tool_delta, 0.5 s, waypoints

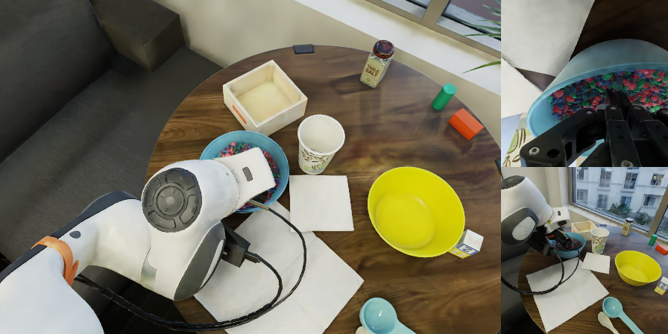R -5 696 325, 22 86 46, -91 1 42, 5. Camera 742, 1 89 46, 100 -1 0

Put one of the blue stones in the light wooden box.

R486499478501496501495
